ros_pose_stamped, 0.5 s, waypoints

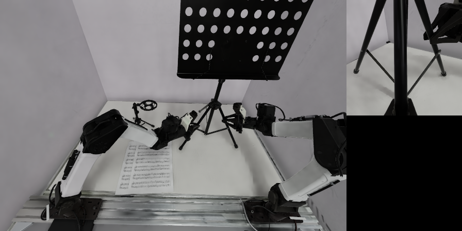R 372 -265 186, 46 85 -26, -89 44 -15, 14. L 354 -118 153, 53 -84 -14, -85 -53 -5, 13. Camera -169 14 676, 76 -1 -66, 1 -100 2
right_pose: {position: {x: 0.3719, y: -0.2651, z: 0.1856}, orientation: {x: -0.458, y: 0.648, z: 0.269, w: 0.546}}
right_gripper: {position: 0.0143}
left_pose: {position: {x: 0.3540, y: -0.1179, z: 0.1526}, orientation: {x: 0.651, y: -0.383, z: 0.582, w: 0.301}}
left_gripper: {position: 0.0129}

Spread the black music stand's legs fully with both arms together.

right_pose: {position: {x: 0.3819, y: -0.2722, z: 0.1606}, orientation: {x: -0.439, y: 0.699, z: 0.260, w: 0.501}}
right_gripper: {position: 0.0444}
left_pose: {position: {x: 0.3612, y: -0.1159, z: 0.1180}, orientation: {x: 0.685, y: -0.385, z: 0.538, w: 0.305}}
left_gripper: {position: 0.0440}
